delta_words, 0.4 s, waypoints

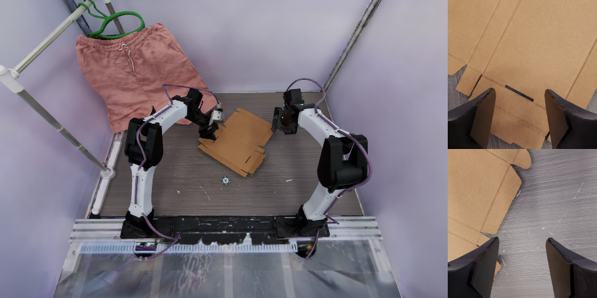R 247 755 527, -1 88 48, 99 8 -13, 50. L -47 780 533, 76 65 -8, -14 5 -99, 56. Camera 855, -1 87 49, 100 1 0

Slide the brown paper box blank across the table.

R right 0 tipaway 0 L right 18 up 4 near 14 tipnear 3 cw 7 tipright 1 close 1
